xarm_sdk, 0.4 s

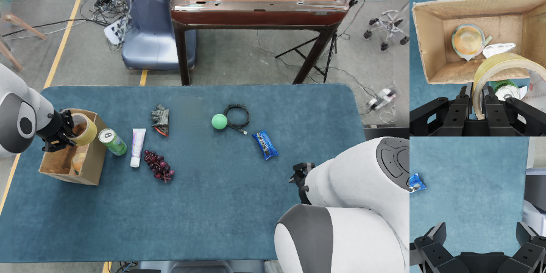R 329 -252 308, 1 0 -100, -100 -2 -1, 85. L 499 377 238, 1 0 -100, 99 -13 1, 10. Camera 255 -29 870, 39 0 -92, 3 -100 1
right.set_servo_cartesian([329.5, -251.5, 308.3, -179.7, -0.2, -88.6])
right.set_gripper_position(849)
left.set_servo_cartesian([499.4, 376.6, 237.5, 179.5, 0.1, 82.4])
left.set_gripper_position(100)

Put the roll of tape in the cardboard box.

left.set_servo_cartesian([543.4, 431.7, 233.6, 179.7, 0.0, 86.5])
left.set_gripper_position(0)
